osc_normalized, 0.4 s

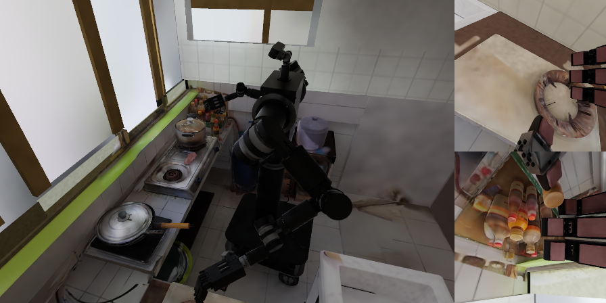R 690 -564 264, 19 28 -94, 98 -3 19, 13, tips -24 92 160, -22 125 153, -40 122 109, -37 140 84. L 19 838 172, 62 -6 -78, -2 -100 7, 82, tips -27 -96 159, -5 -184 190, -12 -204 163, -11 -222 133. Camera -197 1288 1226, 30 -77 -56, -93 -37 0

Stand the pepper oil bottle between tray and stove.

[0.005, 0.002, -0.035, -0.002, -0.006, 0.002, 0.79, 0.000, 0.000, 0.000, 0.000, 0.000, 0.000, 0.000, 0.000, 0.000, 0.000, 0.000, 0.000, 0.000, 0.000, 0.000, 0.000, 0.000, 0.000, -0.34, 0.000, 0.000, 0.000, 0.000, 0.000, 0.000, 0.000, 0.000, 0.000, 0.000, 0.000, 0.000]
